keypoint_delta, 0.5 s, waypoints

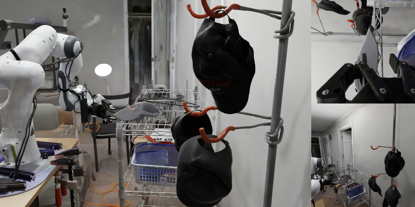R -216 422 1515, 70 -4 -71, 3 100 -3, 48. Camera 417, 0 23 97, 100 0 0

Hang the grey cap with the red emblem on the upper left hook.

R517495488505497507507497506
